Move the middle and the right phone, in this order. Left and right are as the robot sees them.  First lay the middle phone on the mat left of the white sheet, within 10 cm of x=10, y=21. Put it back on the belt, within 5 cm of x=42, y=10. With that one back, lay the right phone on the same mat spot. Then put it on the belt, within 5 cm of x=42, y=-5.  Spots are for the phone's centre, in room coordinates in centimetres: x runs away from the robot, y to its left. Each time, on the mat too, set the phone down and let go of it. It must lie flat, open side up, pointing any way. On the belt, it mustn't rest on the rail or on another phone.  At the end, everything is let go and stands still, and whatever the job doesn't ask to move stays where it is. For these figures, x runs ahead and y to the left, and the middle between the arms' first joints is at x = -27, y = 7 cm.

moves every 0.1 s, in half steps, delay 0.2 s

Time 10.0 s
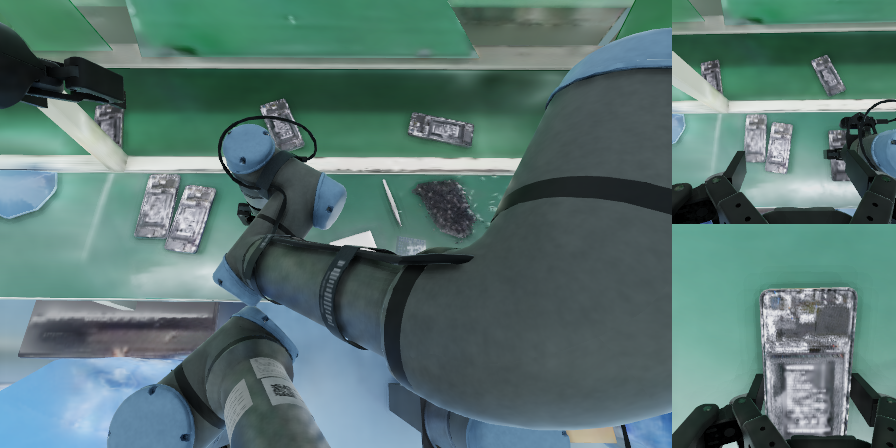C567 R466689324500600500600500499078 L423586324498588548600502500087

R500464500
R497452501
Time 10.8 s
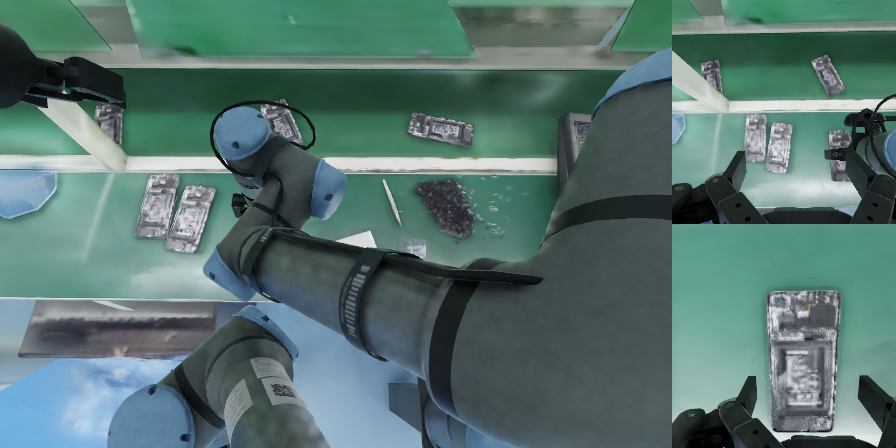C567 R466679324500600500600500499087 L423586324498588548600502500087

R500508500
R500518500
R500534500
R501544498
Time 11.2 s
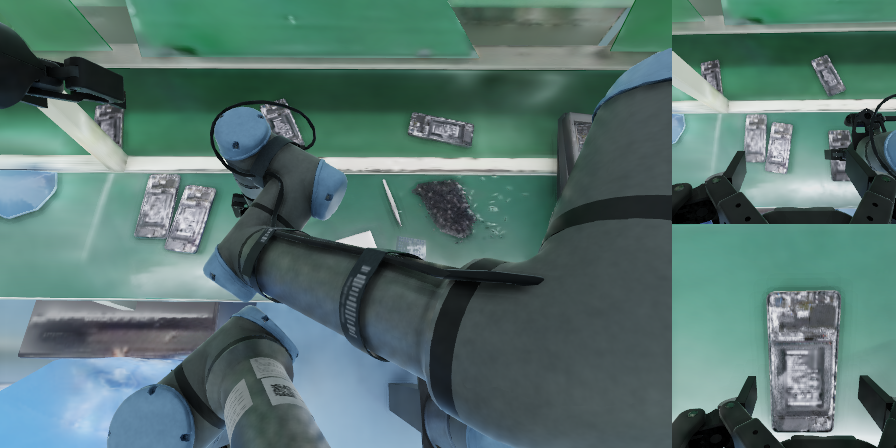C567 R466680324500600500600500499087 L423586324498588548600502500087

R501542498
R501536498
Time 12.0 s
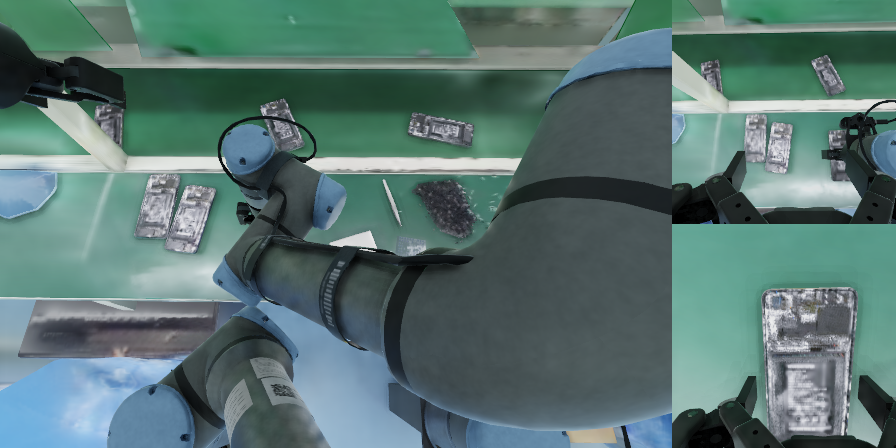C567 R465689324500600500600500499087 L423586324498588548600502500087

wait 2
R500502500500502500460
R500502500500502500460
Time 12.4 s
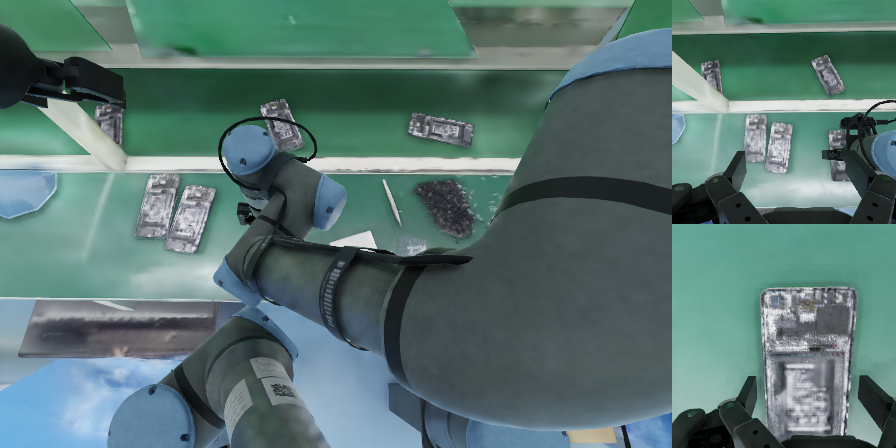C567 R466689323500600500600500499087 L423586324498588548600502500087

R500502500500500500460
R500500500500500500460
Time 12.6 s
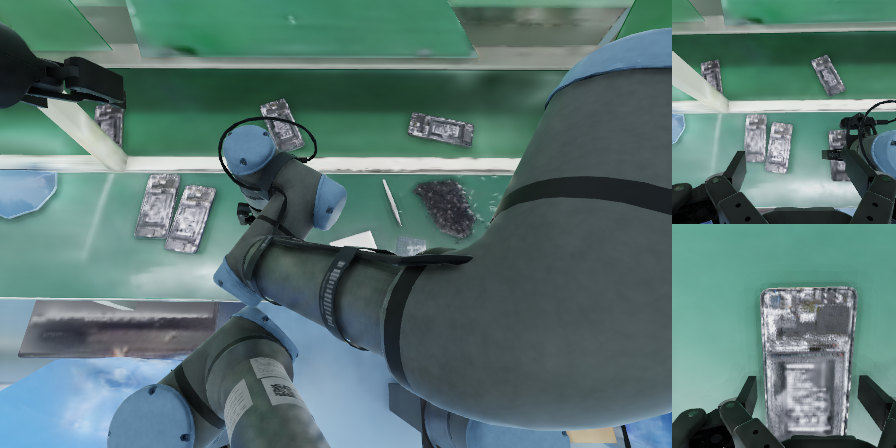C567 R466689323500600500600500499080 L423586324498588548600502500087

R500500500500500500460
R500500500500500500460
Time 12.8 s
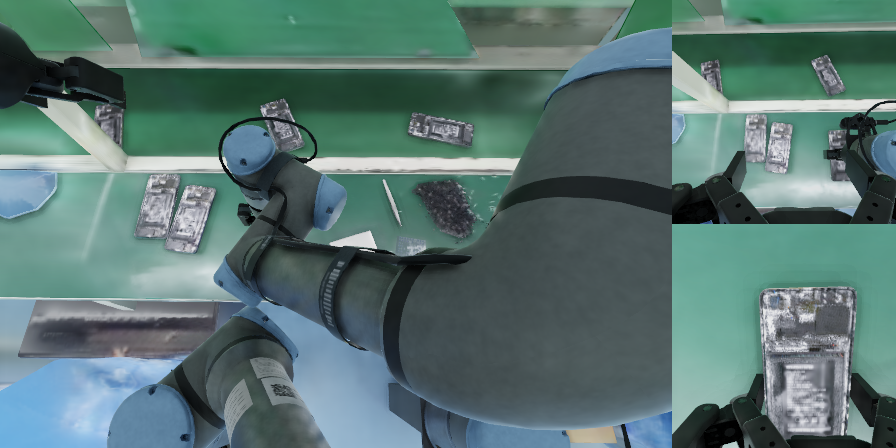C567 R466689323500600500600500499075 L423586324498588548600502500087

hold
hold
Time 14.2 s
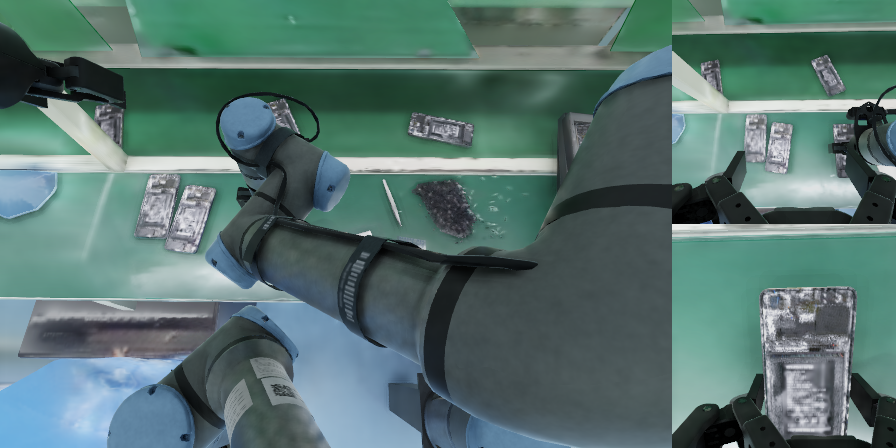C567 R469677333500600500600500499075 L423586324498588548600502500087

R551488647
R549492647
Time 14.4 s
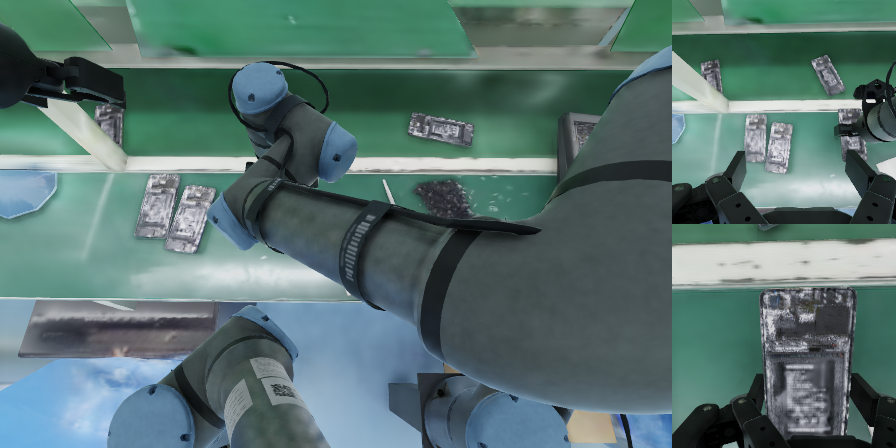C567 R472674342500600500600500499075 L423586324498588548600502500087

R550504645
R551510645
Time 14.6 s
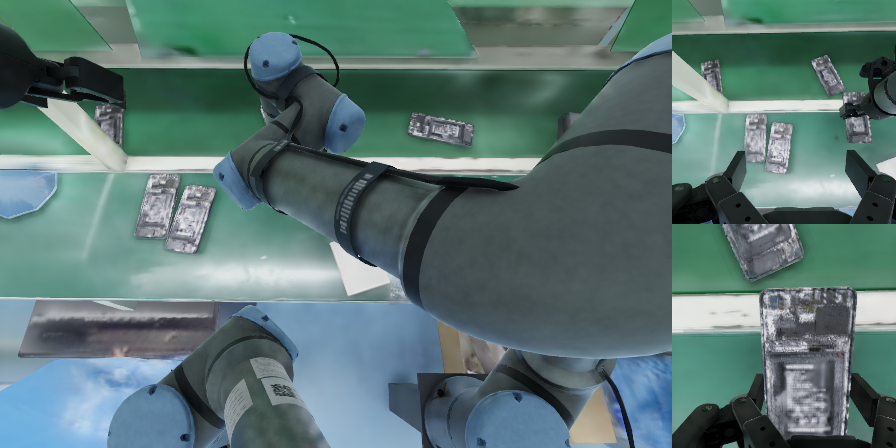C567 R477673356500600500600500499075 L423586324498588548600502500087

R551524645
R550530643
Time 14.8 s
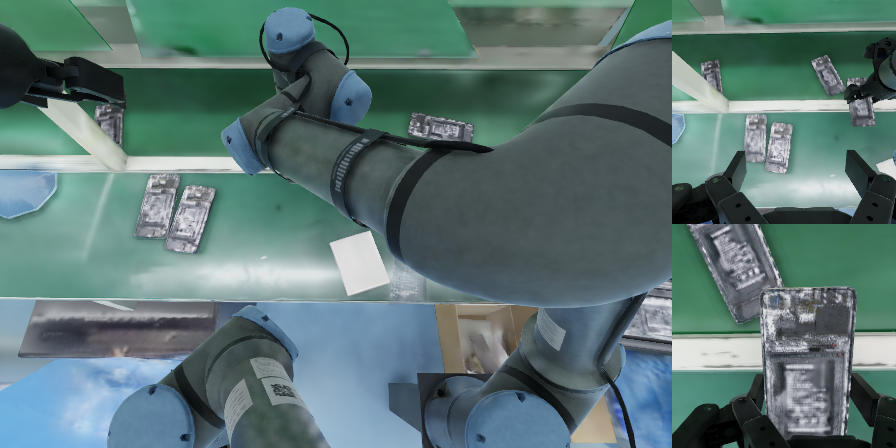C567 R481674369500600500600500499075 L423586324498588548600502500087

R540542621
R535548602
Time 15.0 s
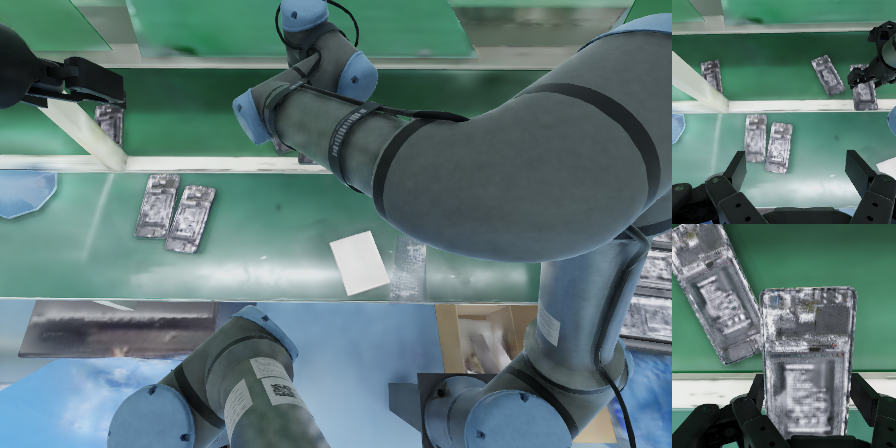C567 R486676382500600500600500499075 L423586324498588548600502500087

R523552568
R518550549
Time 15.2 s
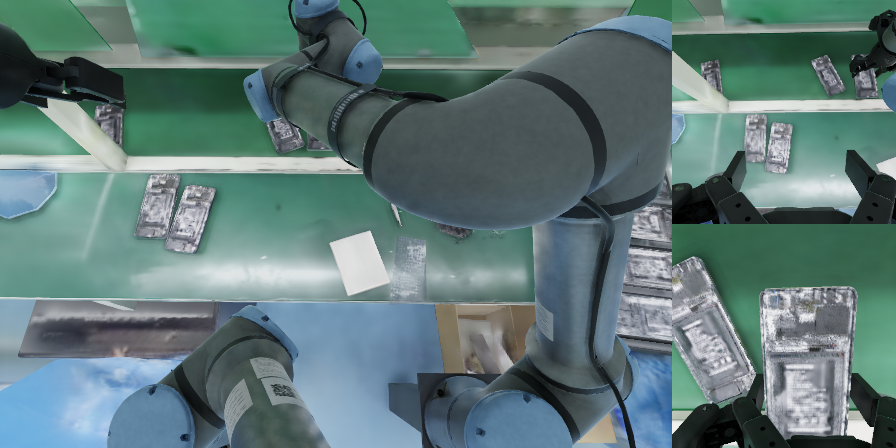C567 R490680393500600500600500499075 L423586324498588548600502500087

R508544523
R503538512
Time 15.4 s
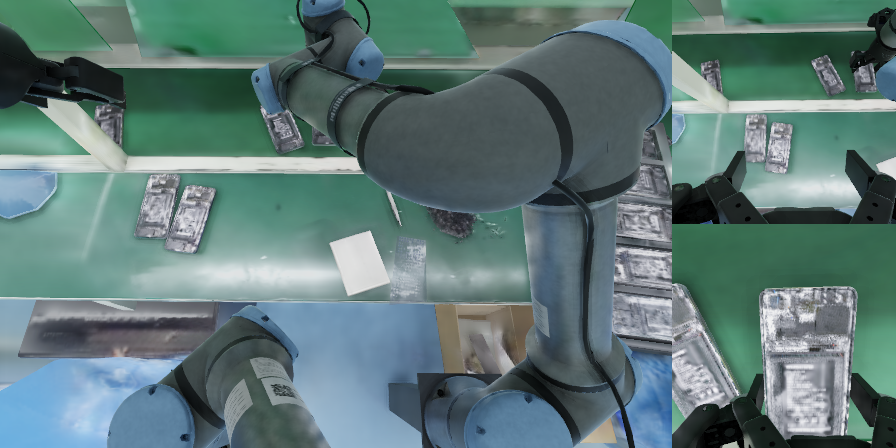C567 R492685398500600500600500499075 L423586324498588548600502500087

R500526504
R501518503
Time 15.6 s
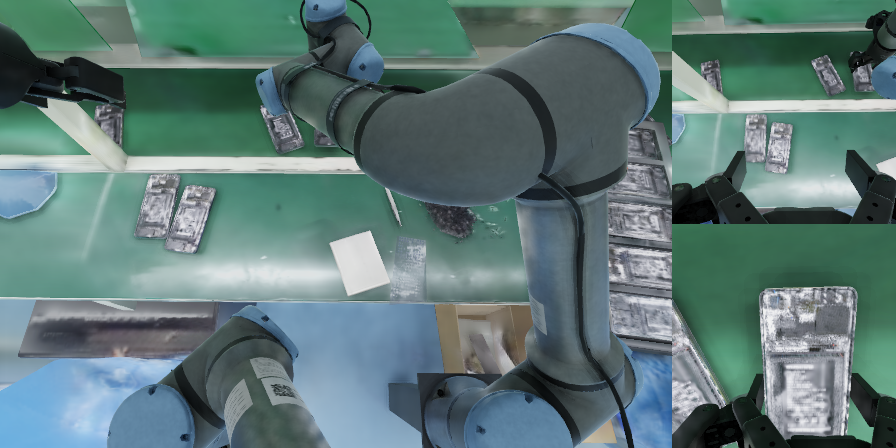C567 R493689400500600500600500499075 L423586324498588548600502500087

R501508503
hold
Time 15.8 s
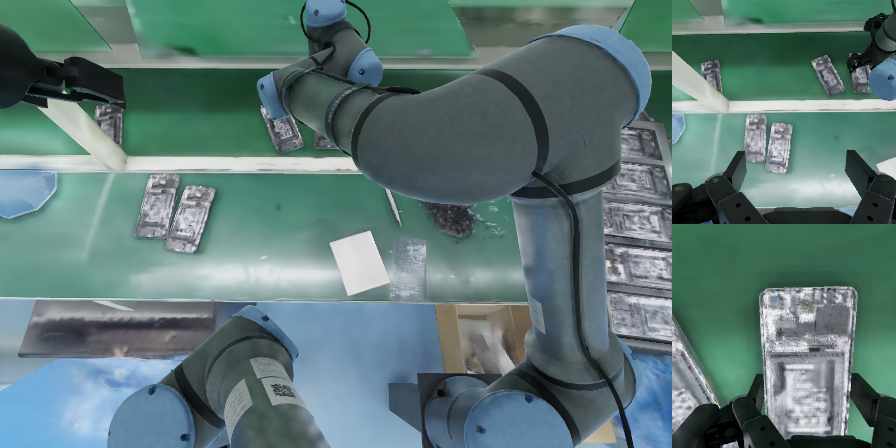C567 R493691401500600500600500499075 L423586324498588548600502500087

hold
hold
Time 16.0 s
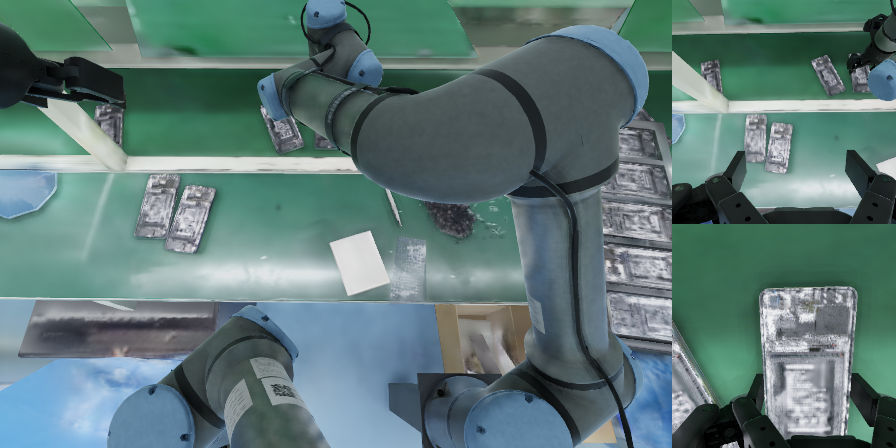C567 R493692401500600500600500499075 L423586324498588548600502500087

hold
R500498500500500500514
R500498500500500500513
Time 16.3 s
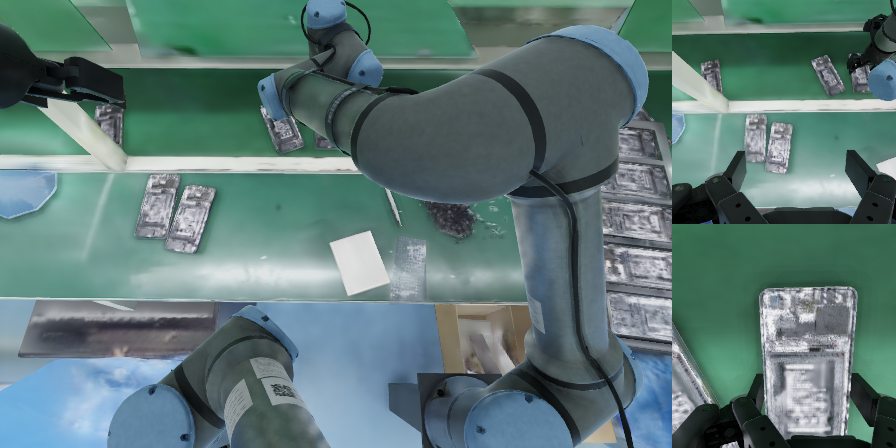C567 R493692401500600500600500499075 L423586324498588548600502500087

R500498500500500500513
R500498500500500500509
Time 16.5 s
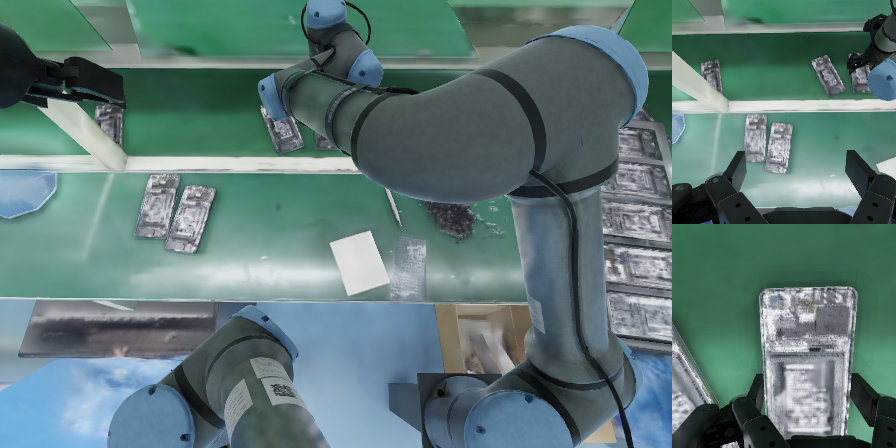C567 R493692401500600500600500499078 L423586324498588548600502500087

hold
hold
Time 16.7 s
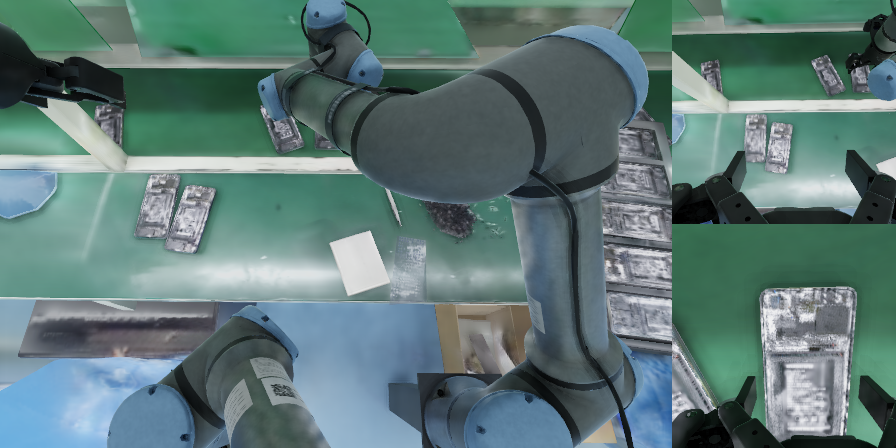C567 R493692401500600500600500499087 L423586324498588548600502500087

hold
R500488500
R500476500
R513448499
R527430498500498500500
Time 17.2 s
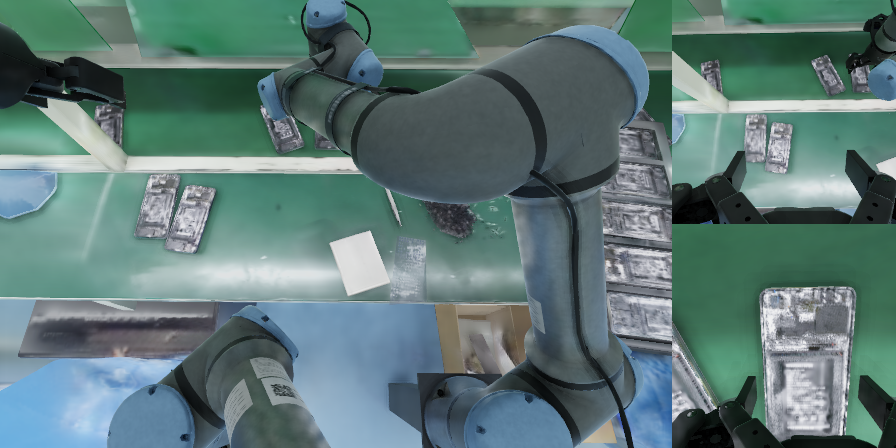C567 R493691401500600500600500499087 L423586324498588548600502500087

R570420495500478500500
R603426492500460500500
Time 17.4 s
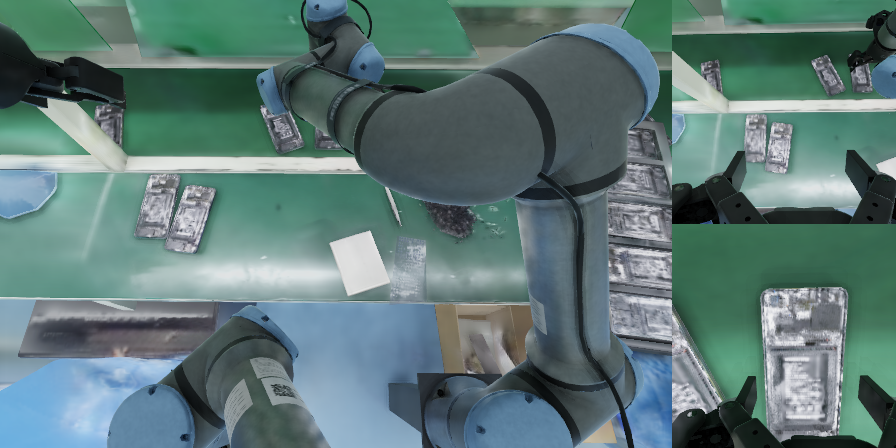C567 R495684401500600500600500499087 L423586324498588548600502500087

R624446489500440500500
R618462489500432500500
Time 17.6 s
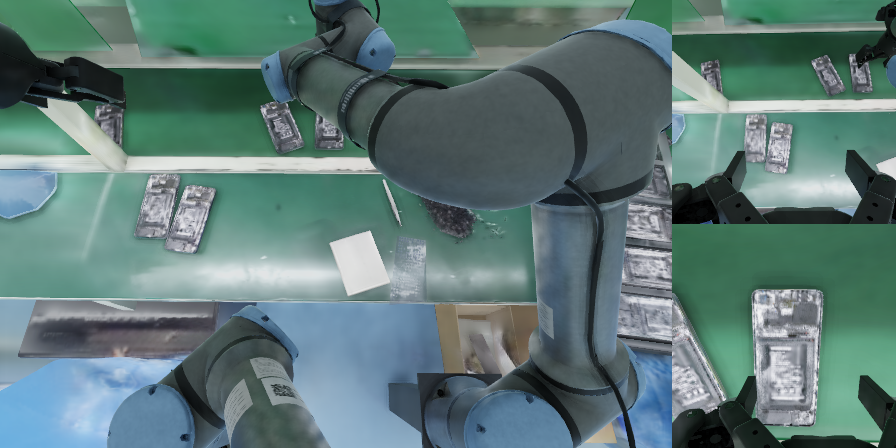C567 R503677400500600500599500511087 L423586324498588548600502500087

R607480489500426500500
R602484489500426500500
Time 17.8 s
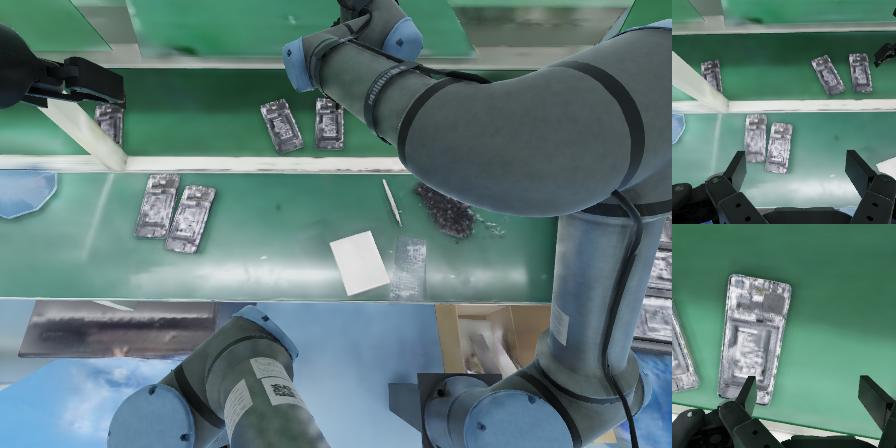C567 R511674399500600500597500525087 L423586324498588548600502500087

R597490491500426500500
R597492491500426500500
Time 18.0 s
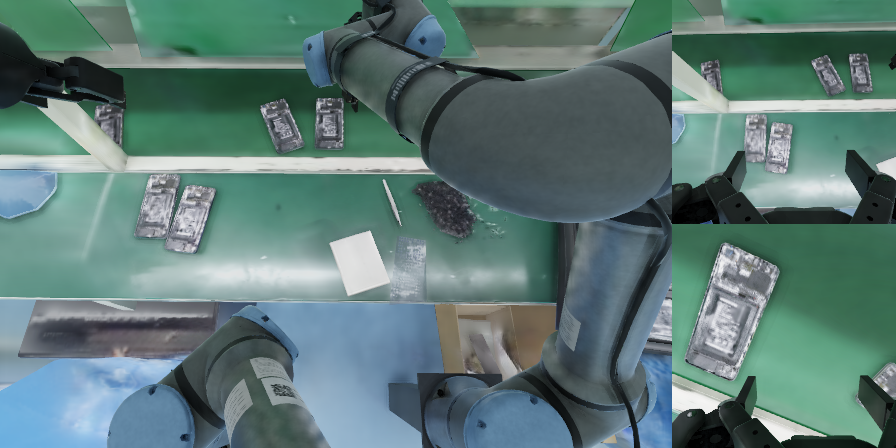C567 R521672398500600500588500547087 L423586324498588548600502500087

R603496492500426500500
R609500489500426500500
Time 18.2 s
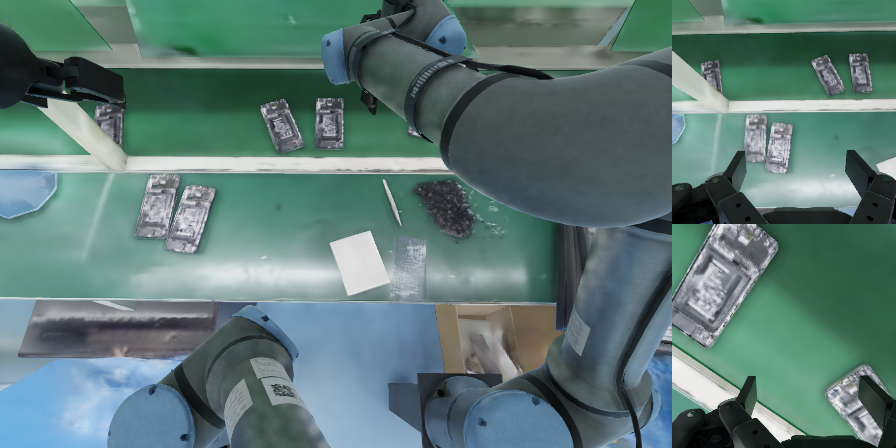C567 R530671398500600500575500566087 L423586324498588548600502500087

R619506490500432500500
R624510489500440500500
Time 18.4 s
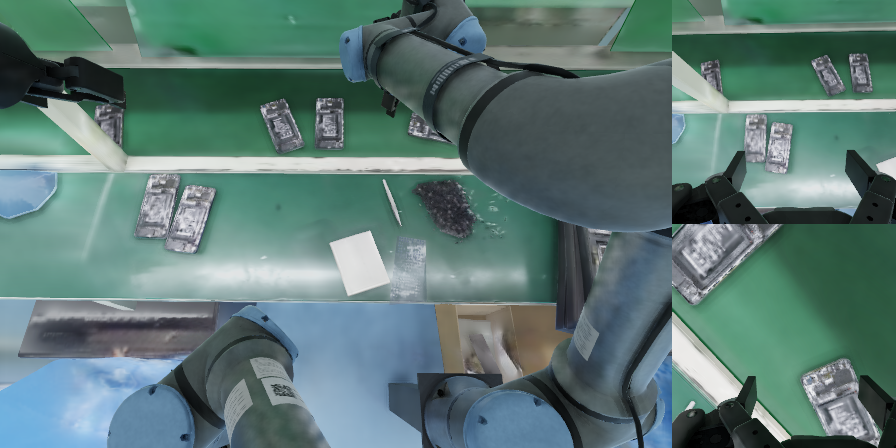C567 R539671397500600499558500582087 L423586324498588548600502500087

R611516490500462500500
R588520492500478500500
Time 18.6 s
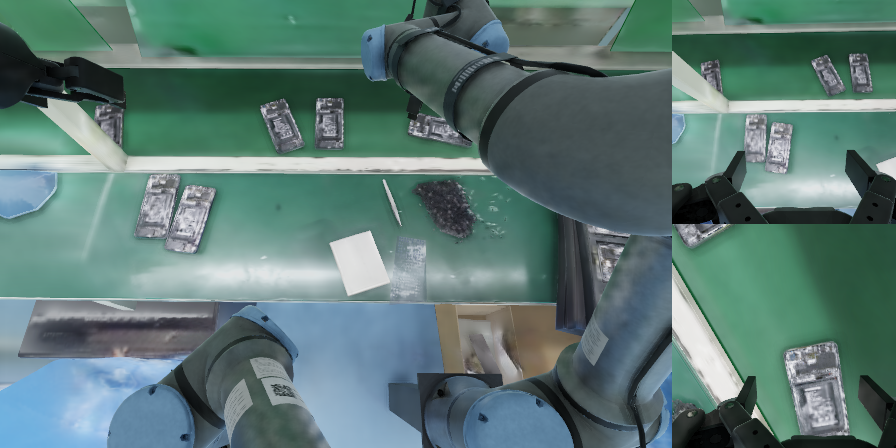C567 R553672396500600499535501594087 L423586324498588548600502500087

R552522494500492500500
R532524496
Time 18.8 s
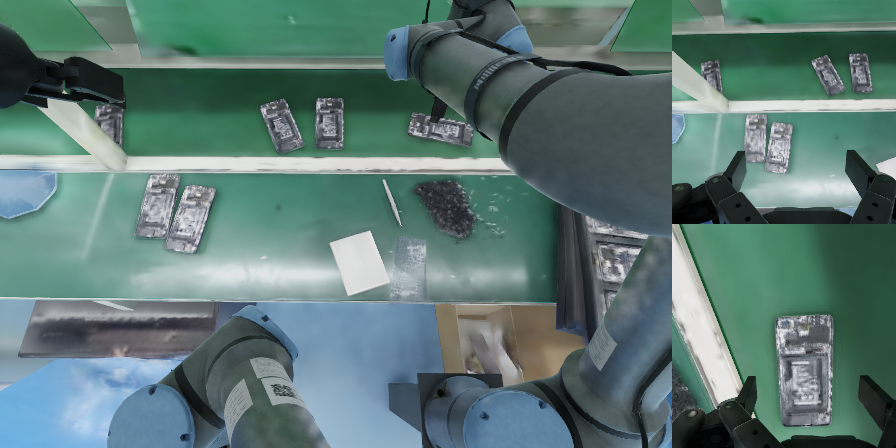C567 R561673395500600500527500596087 L423586324498588548600502500087

R510518496
R505512498
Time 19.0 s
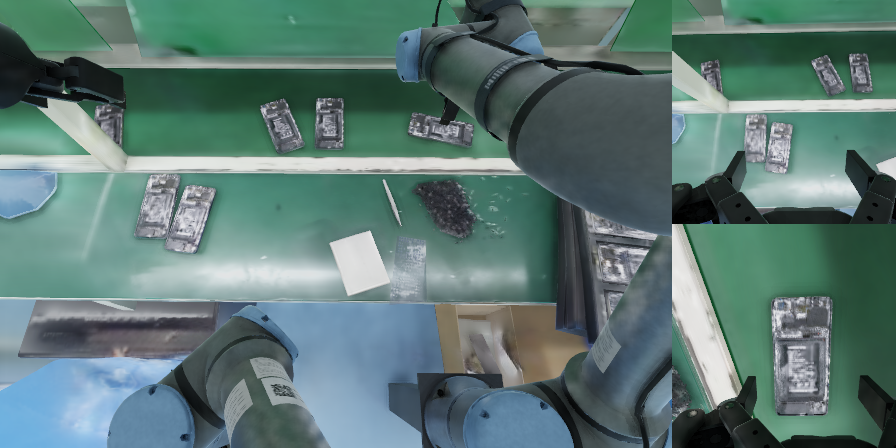C567 R564674395500600500525500597087 L423586324498588548600502500087

R501504498
R501504498
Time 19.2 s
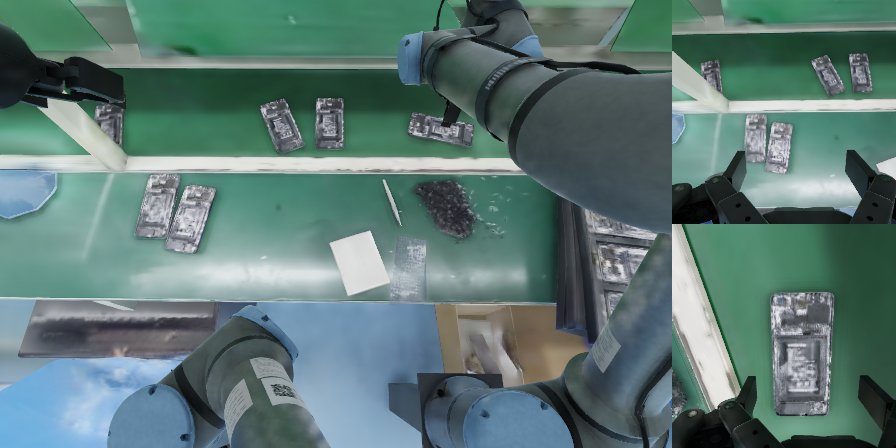C567 R565675395500600500525500597087 L423586324498588548600502500087

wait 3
R500512500
R502520501
R501542503
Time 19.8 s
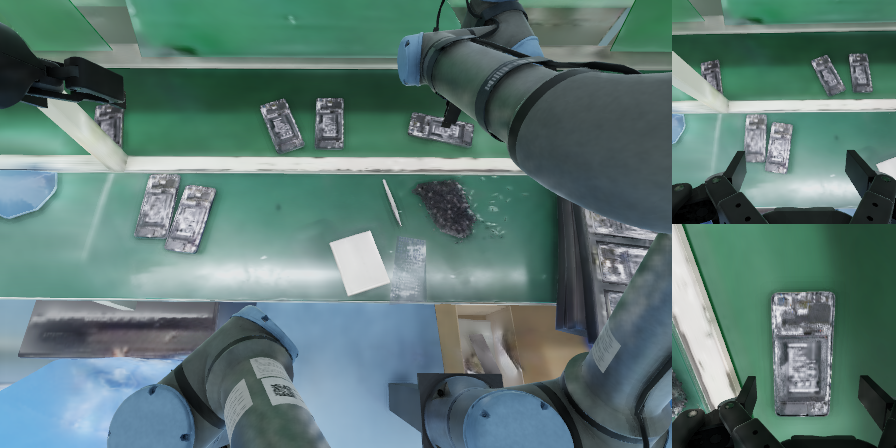C567 R565676395500600500525500597087 L423586324498588548600502500087

R501556503
R500560500
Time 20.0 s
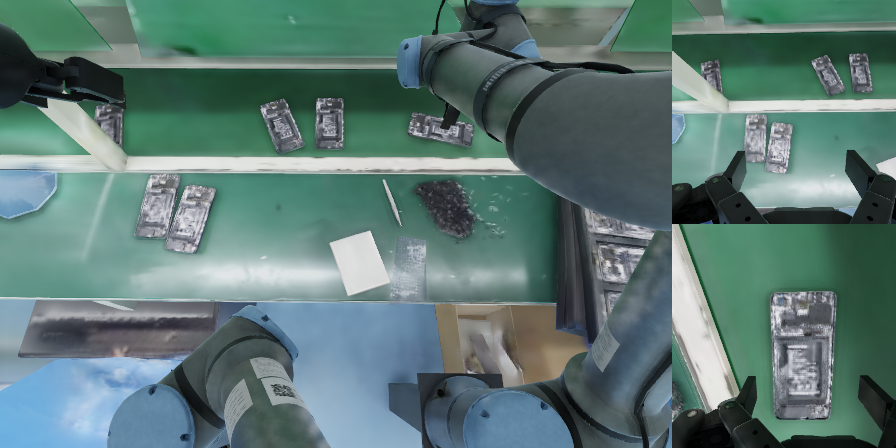C567 R565678395500600500525500597087 L423586324498588548600502500087

R501554498
R501542498
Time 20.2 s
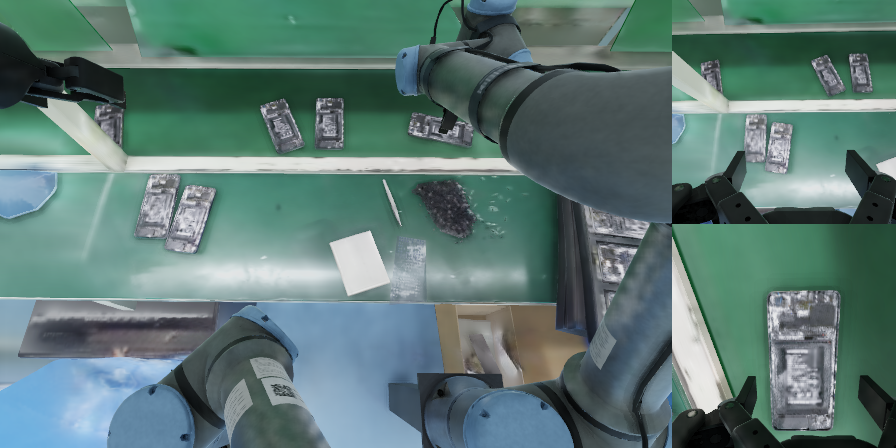C567 R565685395500600500525500597087 L423586324498588548600502500087

R500536500
R500522500
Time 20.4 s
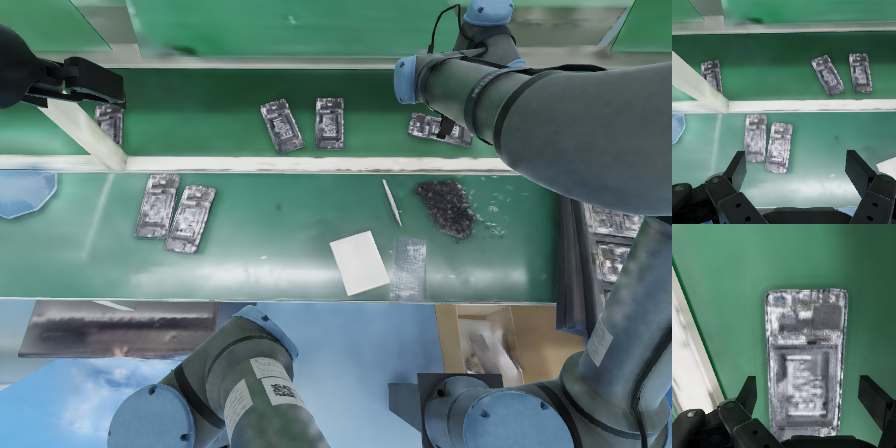C567 R565688395500600500525500597087 L423586324498588548600502500087

R500516500
R500506500
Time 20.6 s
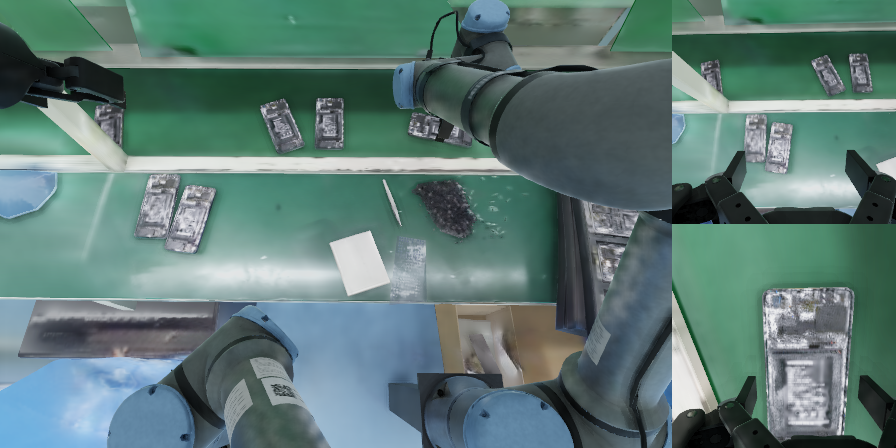C567 R566691395500600500525500597087 L423586324498588548600502500087

hold
hold
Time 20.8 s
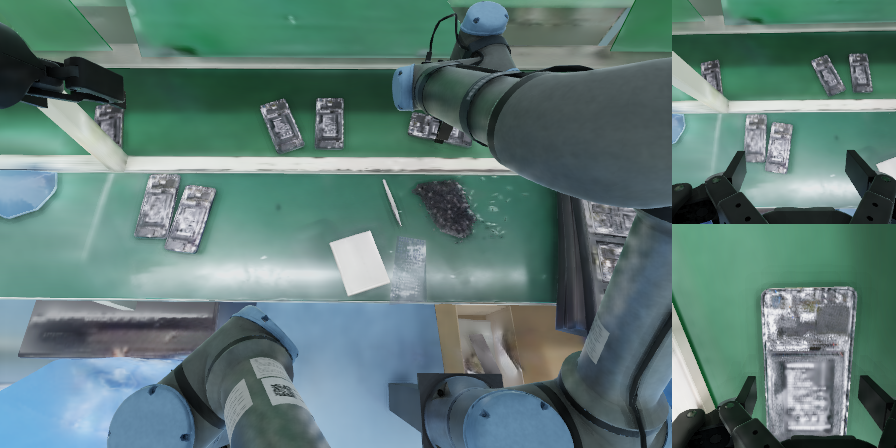C567 R566692395500600500525501597087 L423586324498588548600502500087

hold
R500500500500500500460
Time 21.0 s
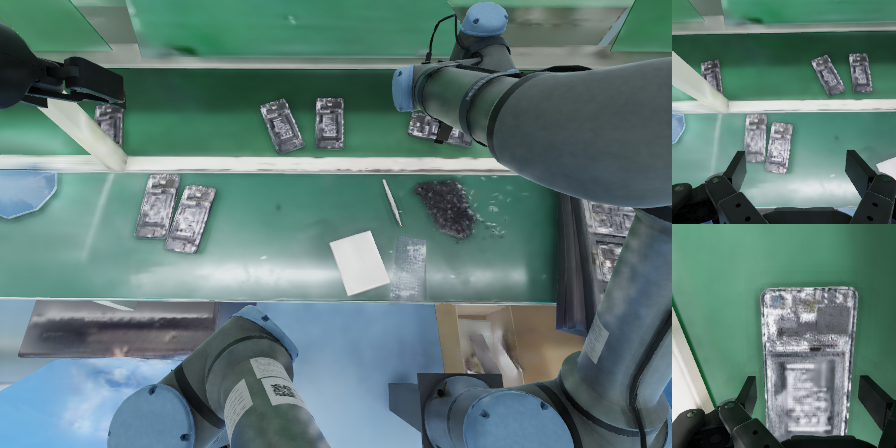C567 R566692395500600500525501597087 L423586324498588548600502500087

R500500500500500500460
R500500500500500500460
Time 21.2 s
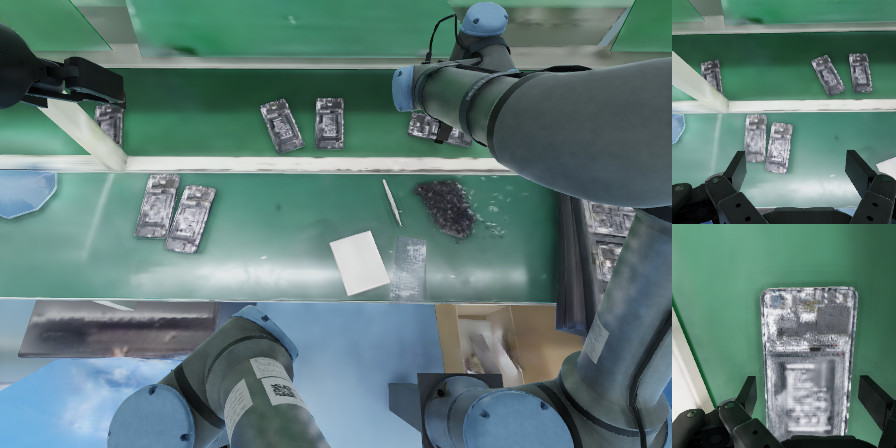C567 R566692395500600500525501597087 L423586324498588548600502500087

R500500500500500500460
R500500500500500500460
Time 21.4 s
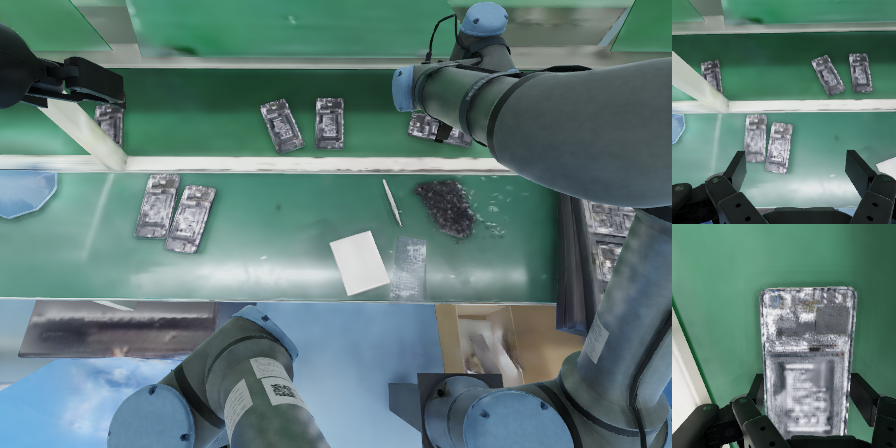C567 R566692395500600500525500597075 L423586324498588548600502500087

R500500500500500500460
hold
